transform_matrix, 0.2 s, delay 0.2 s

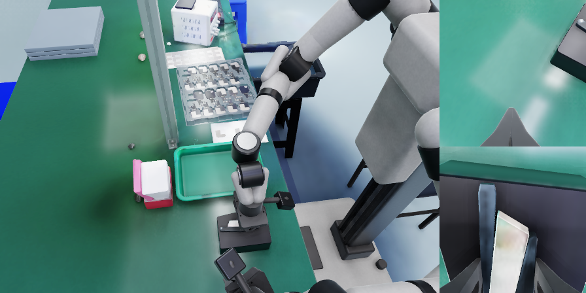R 390 124 58, -1 0 -100, -6 100 0, 35. L 472 293 144, 37 -61 -70, -86 -51 -1, 0. Camera 512 477 834, -8 -62 -78, -99 13 0
right matrix: -0.998 -0.057 -0.006 0.390 -0.057 0.998 0.004 0.124 0.006 0.004 -1.000 0.058; gripper: 0.035
left matrix: 0.358 -0.858 0.368 0.472 -0.606 -0.513 -0.607 0.293 0.710 -0.005 -0.704 0.144; gripper: 0.000

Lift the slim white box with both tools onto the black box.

right matrix: -0.999 -0.040 -0.002 0.395 -0.040 0.999 0.005 0.121 0.002 0.005 -1.000 0.056; gripper: 0.030
